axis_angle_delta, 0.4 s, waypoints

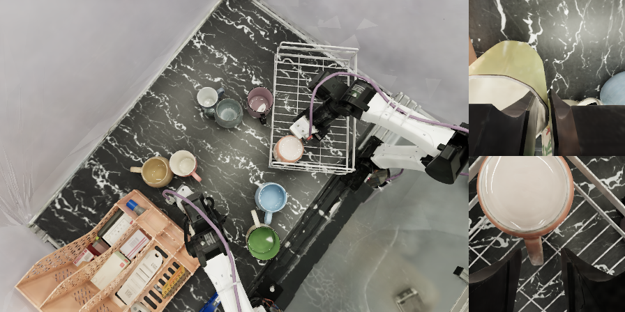R 238 -216 123, 16 66 -73, 98 -20 4, 42. L 295 159 123, 29 -8 -95, -6 -100 6, 7. Camera 278 68 1057, 9 -10 -99, -78 -62 0

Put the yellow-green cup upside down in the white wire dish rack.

right position: -0.7 0.5 5.4; rotation: 0.85 0.39 -0.37 8.6; gripper: 4.2
left position: 0.7 -2.7 6.9; rotation: -0.97 -0.18 0.13 18.7; gripper: 0.0
